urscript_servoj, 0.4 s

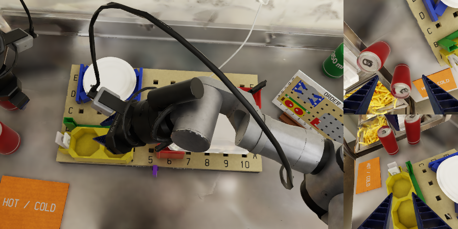R joints -69 -32 58 -96 -79 50 -91, 358 161 142, 5 77 -64, 95 -24 -21, 39. L joints -75 77 -61 -82 89 90 97, 423 372 163, 3 6 -100, -53 -84 -7, 88. Camera 149 13 857, 34 -2 -94, 5 -100 3
servoj([-1.2106, -0.5551, 1.0159, -1.6813, -1.3757, 0.8754, -1.5843]) # right
rq_move(158) # right
servoj([-1.3099, 1.3356, -1.0623, -1.4244, 1.5513, 1.5689, 1.6900]) # left
rq_move(39) # left

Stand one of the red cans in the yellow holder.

servoj([-1.2175, -0.7686, 0.9119, -1.8495, -1.4151, 1.0769, -1.1646]) # right
rq_move(156) # right
servoj([-1.2836, 1.3159, -1.1472, -1.3606, 1.5488, 1.7151, 1.8227]) # left
rq_move(38) # left
